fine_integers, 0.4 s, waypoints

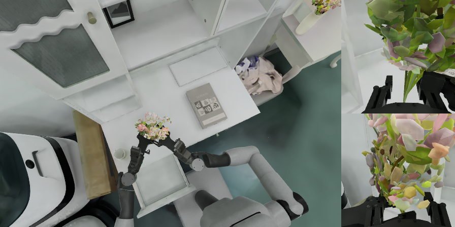R 529 150 295, 88 47 10, 47 -88 0, 60. L 561 166 252, 71 -71 1, -71 -71 0, 38. Camera 354 155 1200, 24 -12 -96, -42 -91 1
52863,14987,29474,-18452,-4578,-20319,5969,56088,16587,25173,17531,-7292,17665,3753

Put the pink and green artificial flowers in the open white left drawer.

45252,7722,27639,-19079,-3437,-19973,5974,45244,16372,24469,17916,-10968,17058,0
